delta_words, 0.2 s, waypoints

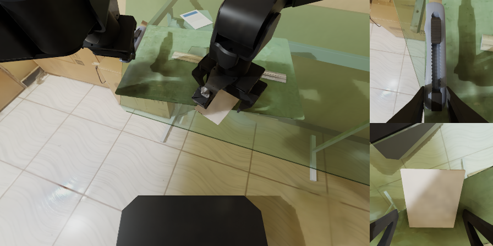R 85 297 238, 0 100 1, -78 0 63, 89. L -139 254 334, 7 89 45, 99 0 -16, 29. Base. Camera 312, 0 87 50, 100 0 0

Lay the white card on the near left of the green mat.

R right 1 down 4 away 3 cw 1 open 1 L right 0 tipaway 0 close 29
